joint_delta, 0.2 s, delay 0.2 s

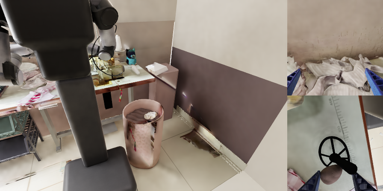R joints -40 -12 62 -114 -32 106 97, 184 49 73, 1 4 -100, -98 21 0, 48. L joints 11 10 0 -133 17 40 95, 442 215 229, 95 -15 -27, -15 -99 2, 103. Camera -855 -107 520, 79 -31 -52, -36 -93 0

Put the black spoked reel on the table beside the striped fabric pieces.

R545508502538550466454456
